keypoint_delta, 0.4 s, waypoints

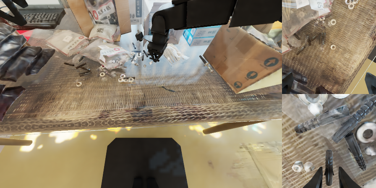R 76 320 392, 1 100 1, 43 -1 90, 22. L -264 83 261, 18 98 11, 49 1 -87, 99. Base. Camera 332, 0 86 50, 100 0 0

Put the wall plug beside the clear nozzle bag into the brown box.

R500500500500500504496500496 L500500500500500500501500500 B500500499
